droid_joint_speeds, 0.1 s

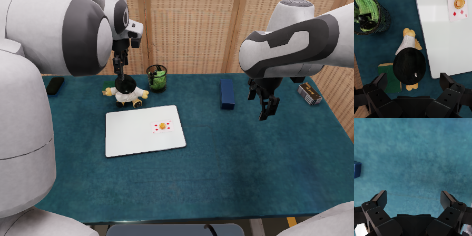R joints 23 -13 -22 -144 -6 131 39, 442 -247 213, -1 0 -100, -98 -19 0, 85. L joints -13 26 12 -100 -6 126 47, 659 214 180, 1 0 -100, -100 2 -1, 85. Camera -111 13 769, 67 -1 -74, 1 -100 2

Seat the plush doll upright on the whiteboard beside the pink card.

[0.01, -0.01, -0.02, 0.00, -0.01, 0.00, 0.00, 0.00, 0.00, 0.00, 0.00, 0.00, 0.00, 0.00, 0.00, 0.00]
